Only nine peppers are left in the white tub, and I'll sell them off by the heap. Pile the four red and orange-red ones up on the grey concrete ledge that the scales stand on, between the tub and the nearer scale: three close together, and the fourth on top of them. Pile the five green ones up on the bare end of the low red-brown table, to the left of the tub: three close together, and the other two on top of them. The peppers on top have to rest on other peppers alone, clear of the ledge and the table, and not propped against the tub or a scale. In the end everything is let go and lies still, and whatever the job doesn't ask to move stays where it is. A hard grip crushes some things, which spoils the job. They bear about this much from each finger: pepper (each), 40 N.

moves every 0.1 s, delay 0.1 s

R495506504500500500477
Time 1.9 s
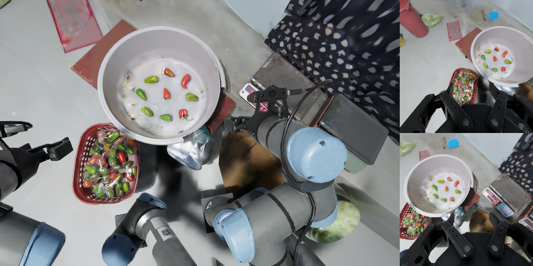C579 R546635289494588546599499516088 L411630266488587547598503519088

R489512509500500500477
R479523517500500500477
R474529522500500500492
R465539529
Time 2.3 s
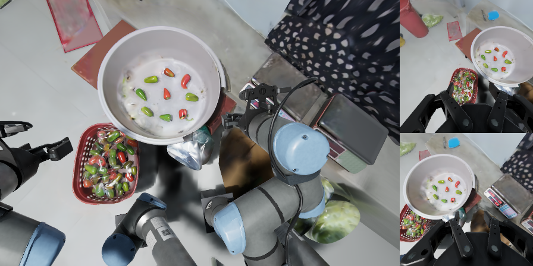C579 R541640292494588546599499516065 L411630266488587547598503519088

R460544534
R456549537
R457549537
R457549536496499499500
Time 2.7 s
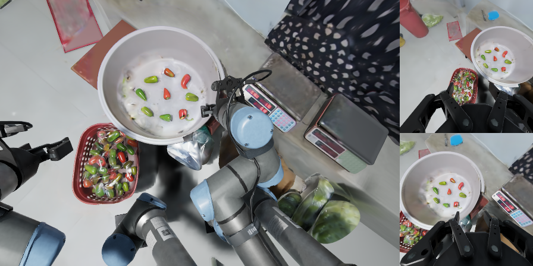C579 R524659307493588546599499516065 L411630266488587547598503519088

R457549535492499498500
R457549535488499498500
R457549534487499498500
R458550534486498498500
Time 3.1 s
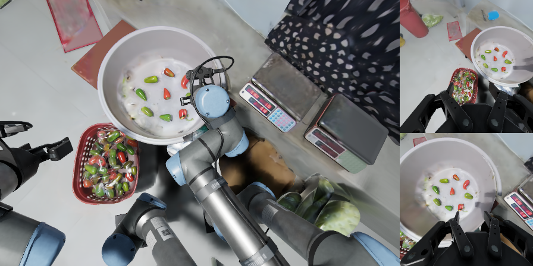C579 R511675318495593537598498518065 L411630266488587547598503519088

R459552533485498497500
R460553533485497497500
R460554532485498497500
R462555531486498498500
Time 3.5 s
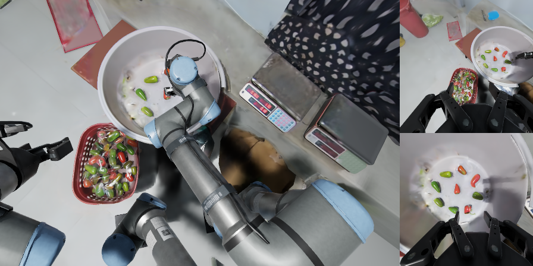C579 R495694330498598518598499521065 L411630266488587547598503519088

R463557530486498498500
R468554527489498498500
R471552524492499499500
R477545519496500499500
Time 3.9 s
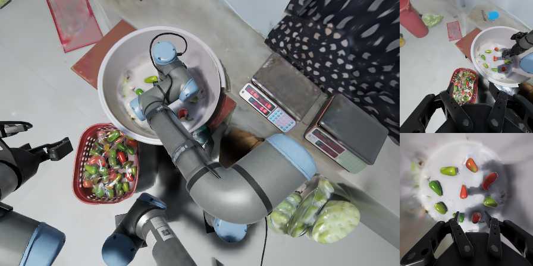C579 R483714341500600502597500523065 L411630266488587547598503519088

R480541516
R487532510
R492528506
R496518502
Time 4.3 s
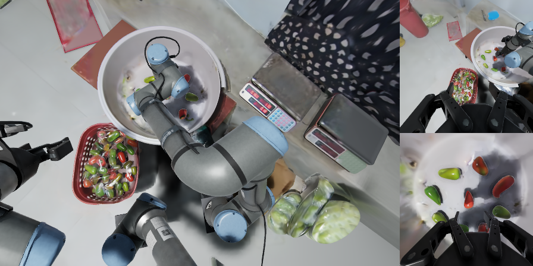C579 R476729346500600500597500523065 L411630266488587547598503519088

R498514500
R500506500
R500504500
hold
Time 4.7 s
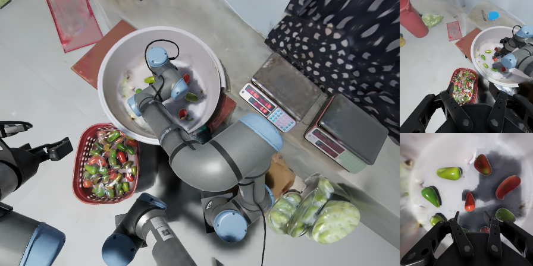C579 R476732346500600500597500523065 L411630266488587547598503519088

hold
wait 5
R499506502
R499513504
R499521503
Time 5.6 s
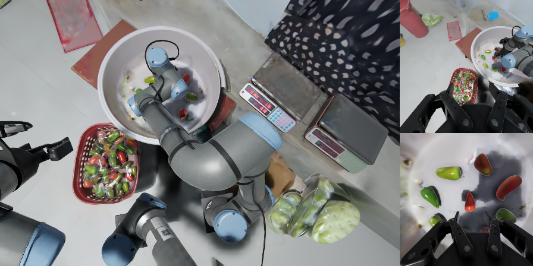C579 R475734347500600500597500523065 L411630266488587547598503519088

R500524502
R500525500
R501525499
R501521499
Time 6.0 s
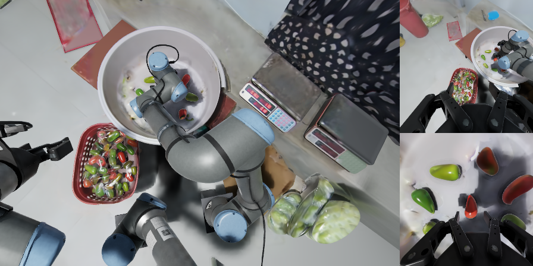C579 R475742347500600500597500523065 L411630266488587547598503519088

R501518499
R500512500
R500508500
R500504500500500500460
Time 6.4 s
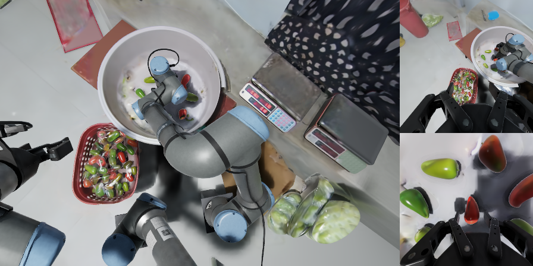C579 R475748347500600500597500523065 L411630266488587547598503519088

R500502500500500501460
R500500500500500501460
R501500499500500500460
R501500499500500500461
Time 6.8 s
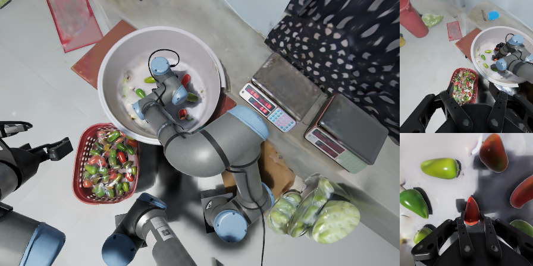C579 R475749347500600500597500523040 L411630266488587547598503519088

R501500499500500500461
R501500499500500500461
R501499499
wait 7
R499490501
R499481501
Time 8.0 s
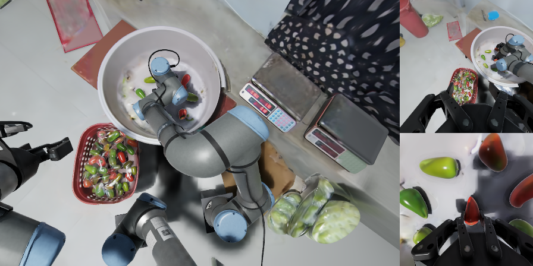C579 R476748347500600500597500523040 L411630266488587547598503519088

R506467504
R514461507
R531453515
R542450521
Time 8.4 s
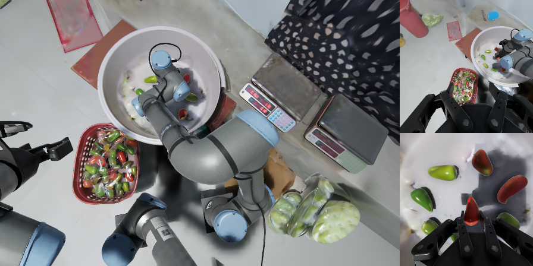C579 R479737348500600500597500523040 L411630266488587547598503519088

R550448524
R550448524
R551449524
R552450525
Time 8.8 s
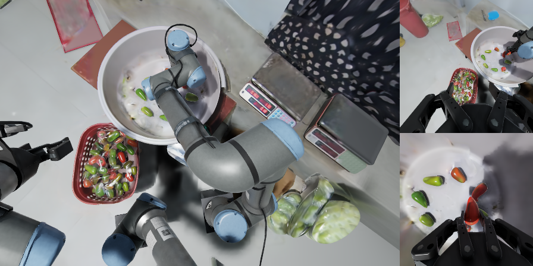C579 R497718357500600500597500523040 L411630266488587547598503519088

R554453525
R555454526
R557458527500501500490
R559460528
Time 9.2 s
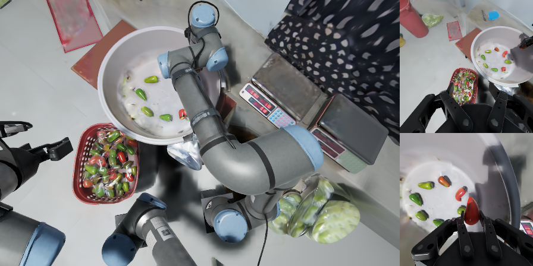C579 R517701366500600500597500523040 L411630266488587547598503519088

R563471529500502500490
R564478529
R566496530
R566509530499501500490
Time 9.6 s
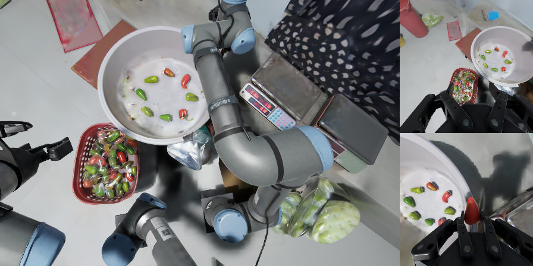C579 R540690376500600500598500521040 L411630266488587547598503519088

R561531528499502500490
R556542526
R547556522
R542560520500501500490
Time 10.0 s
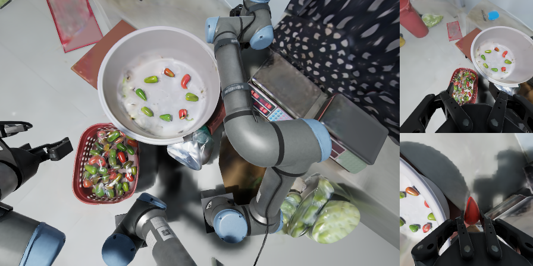C579 R564703387500600500598500520040 L411630266488587547598503519088

R534563516
R530562513
R522556510
R518553508
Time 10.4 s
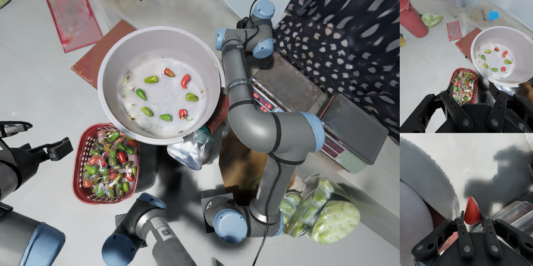C579 R574722392500600500598500519040 L411630266488587547598503519088

R511545505
R507541502
R503531500
R502526500
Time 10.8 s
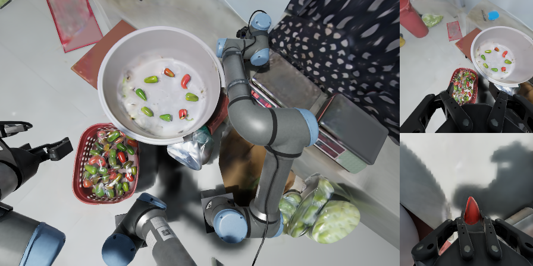C579 R578738394500600500598500519040 L411630266488587547598503519088

R501516500
R500511500
R500505499
R500504500
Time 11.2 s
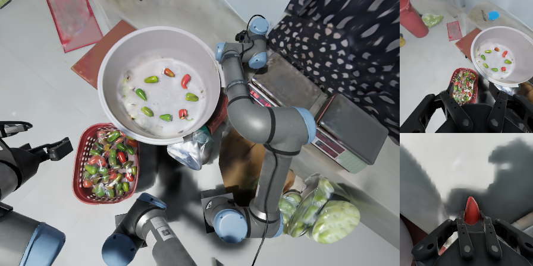C579 R578743394500600500598500519040 L411630266488587547598503519088

R500503500
hold
hold
hold
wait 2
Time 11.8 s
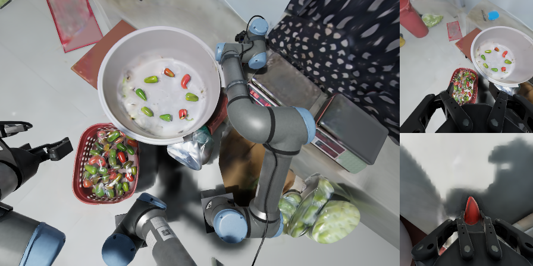C579 R578743394500600500598500519040 L411630266488587547598503519088

R500501500
R500502500
R501503500
R501503499
R500503499
R500503499
R500503499
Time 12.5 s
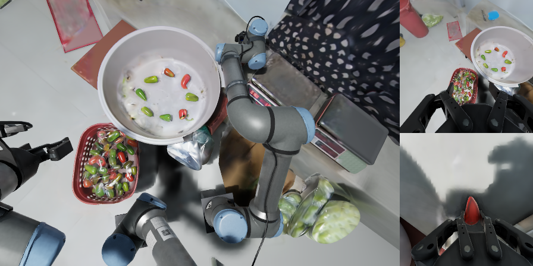C579 R578744394500600500598500519040 L411630266488587547598503519088

R500503499
R500503499
R500500500
hold
R500499499
hold
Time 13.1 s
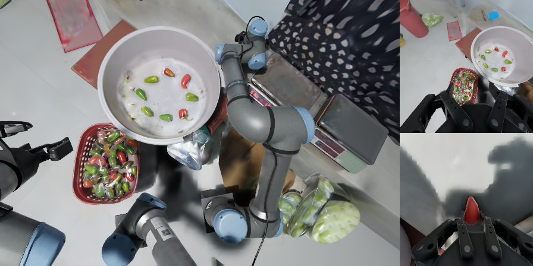C579 R578745394500600500598500519040 L411630266488587547598503519088

hold
R500499499500500500514
R500499499500500500508
R500499499500500500508
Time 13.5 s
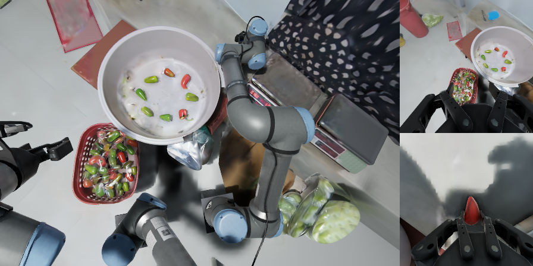C579 R578745394500600500598500519044 L411630266488587547598503519088

R500498500
R500498500
R500498501
R500489501
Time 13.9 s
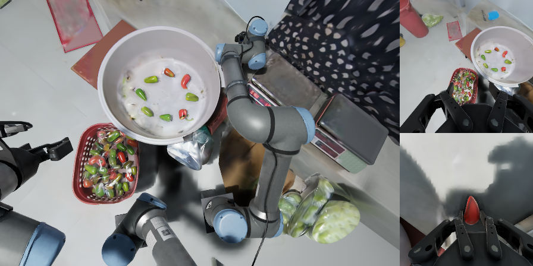C579 R578744394500600499598500519048 L411630266488587547598503519088

R500481501
R499465500
R499456500500499500500
R494442499501487500517
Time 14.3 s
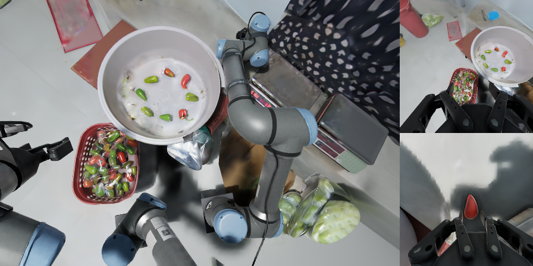C579 R578734393500600499598500519048 L411630266488587547598503519088

R489434498501476500517
R479431495501464500517
R473433492500460500500
R462441489500454500500
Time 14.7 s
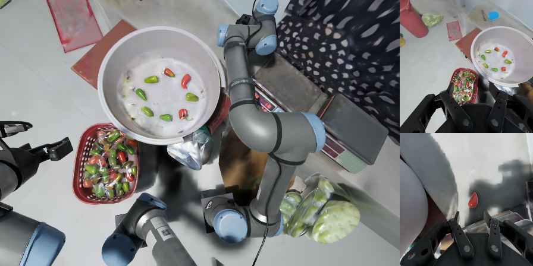C579 R572710392500600500584500555065 L411630266488587547598503519088

R455445487500452500500
R446456484500448500500
R441463481500446500500
R436479480500444500500
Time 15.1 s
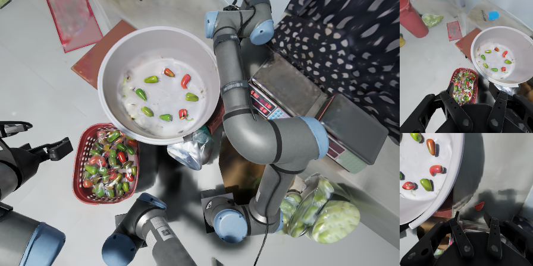C579 R556694387500600500541500591065 L411630266488587547598503519088

R433489479500444500500
R433507479500444500500
R434517480500445500500
R440532482500448500500
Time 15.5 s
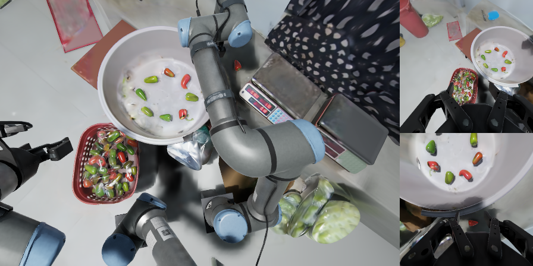C579 R531691379500600500470500596065 L411630266488587547598503519088

R444540483500451500500
R452550485500456500500
R456555487500459500500
R467559490500468500500
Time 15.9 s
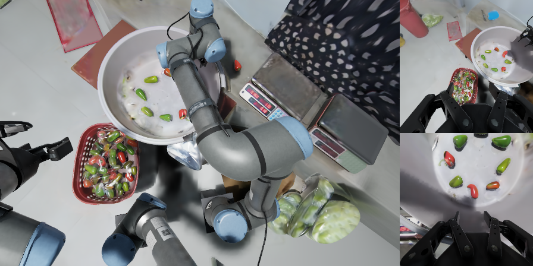C579 R511706373500600500421500561065 L411630266488587547598503519088

R473558491500475500500
R484552494500488500500
R488547496499495500500
R495537498
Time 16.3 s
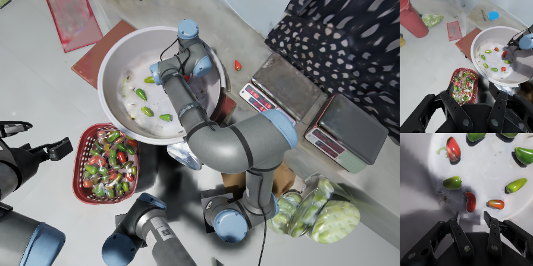C579 R502726370500600500407500537065 L411630266488587547598503519088

R497531498
R500520499
R500515499
R500508500
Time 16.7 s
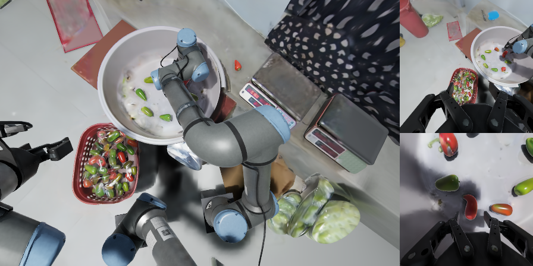C579 R501735370500600500407500537065 L411630266488587547598503519088

R500505499
R500502500
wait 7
R500507500
R499512500500498500500
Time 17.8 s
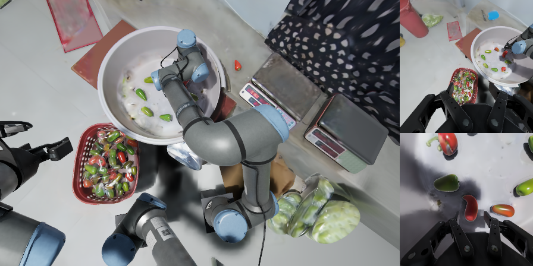C579 R501737370500600499407500537065 L411630266488587547598503519088

R499518500
R500520499
R500519499
R500516499
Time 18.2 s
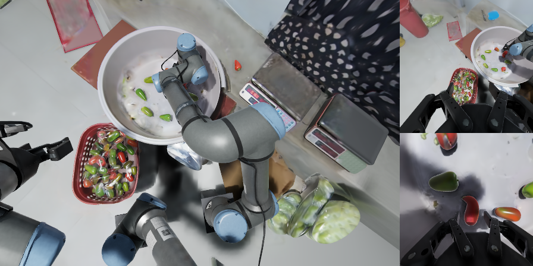C579 R501743370500600499406500535065 L411630266488587547598503519088

R500511499
R500508499
R499504499500500500460
R499502499500500500460
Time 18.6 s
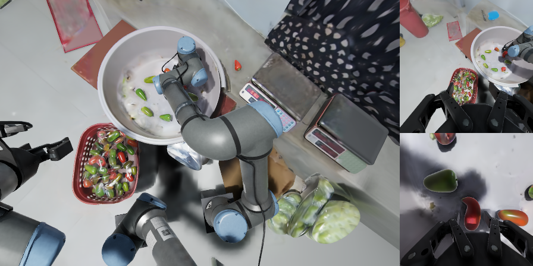C579 R501746370500600499406500535065 L411630266488587547598503519088

R500501499500500500460
R500500499500500500460
R500500500500500500460
R500500500500500500460
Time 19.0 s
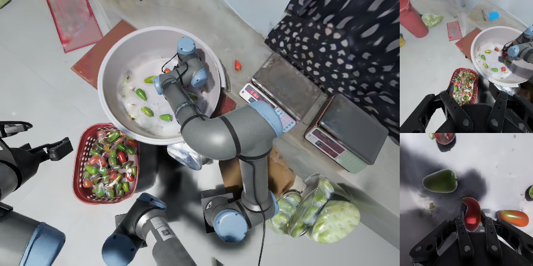C579 R501747370500600500406500535045 L411630266488587547598503519088

R500500499500500500460
hold
R500491500
R500481500
R500463501
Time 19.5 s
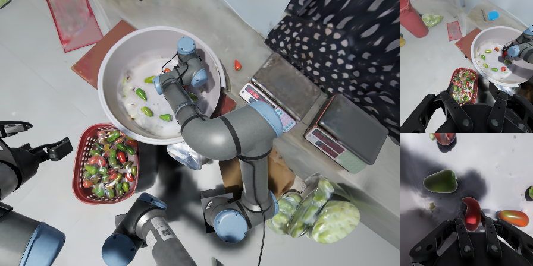C579 R501746370500600499406500535045 L411630266488587547598503519088

R501452502
R507438504
R513431507
R522427512501501500490
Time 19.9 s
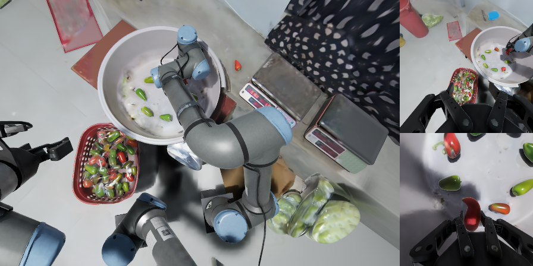C579 R503728370500600499406501535045 L411630266488587547598503519088

R527429514501503500490
R536434517501507500490
R541437519501510500490
R549448523500512500490
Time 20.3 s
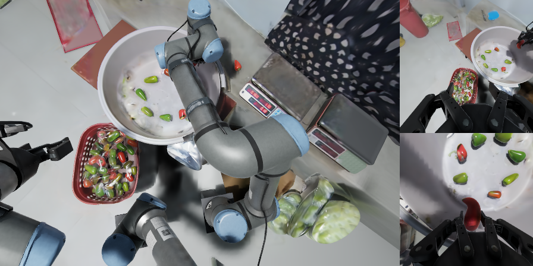C579 R513703376500600499408500540045 L411630266488587547598503519088

R554454526500513500490
R561474529500514500490
R565487530500515500490
R565510530500516500490
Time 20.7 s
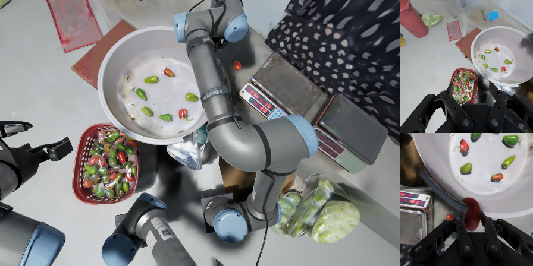C579 R534689385500600500416500555045 L411630266488587547598503519088

R562523529500516500490
R554543525500515500490
R548551522500514500490
R536559516500512500490
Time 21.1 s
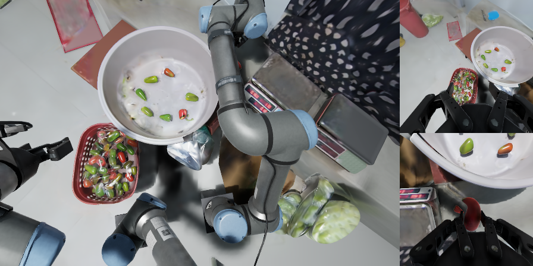C579 R557702396500600499430500572045 L411630266488587547598503519088

R529560513500511500490
R518559508500509500490
R512556505500507500490
R504550502500504500490
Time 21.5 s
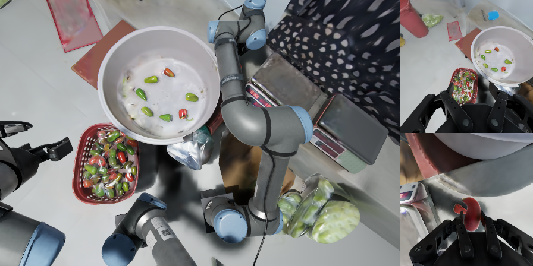C579 R565721400500600500439500579045 L411630266488587547598503519088

R500545500
R496537497
R493531496
R495524498
